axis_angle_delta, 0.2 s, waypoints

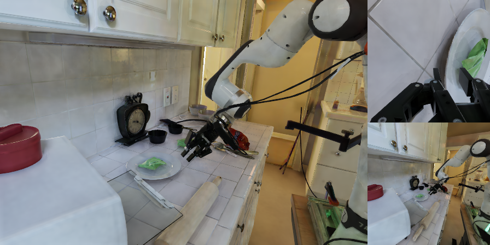R 560 -155 49, 53 46 -71, 54 46 70, 31. Camera 325 624 455, 30 -90 -31, -94 -33 6

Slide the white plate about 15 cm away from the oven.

position: 0.3 -0.9 -0.7; rotation: -0.01 -0.06 -1.00 2.0; gripper: 3.2
